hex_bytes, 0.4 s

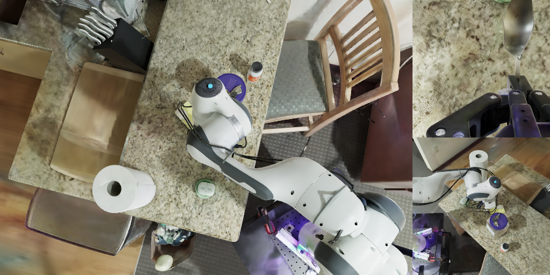R -4 1059 156, -2 96 -28, -100 0 5, 5. Camera 1166, 0 99 17, 100 0 0

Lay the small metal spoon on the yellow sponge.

7F794A7609007FA483FFF
